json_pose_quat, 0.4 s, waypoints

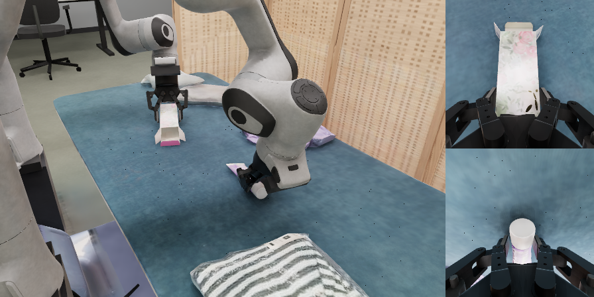R 514 -186 23, 5 50 -86, -99 11 1, 37. L 455 260 27, -17 -47 -86, -94 33 1, 63. Camera 117 -770 517, 40 77 -49, 89 -46 0
{"right": {"position": [0.514, -0.186, 0.023], "rotation": [0.192, -0.644, 0.719, 0.176], "gripper": 0.037}, "left": {"position": [0.455, 0.260, 0.027], "rotation": [0.214, 0.560, -0.787, 0.147], "gripper": 0.063}}

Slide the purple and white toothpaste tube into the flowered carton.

{"right": {"position": [0.513, -0.186, 0.023], "gripper": 0.000}, "left": {"position": [0.454, 0.260, 0.028], "rotation": [0.215, 0.556, -0.789, 0.147], "gripper": 0.014}}
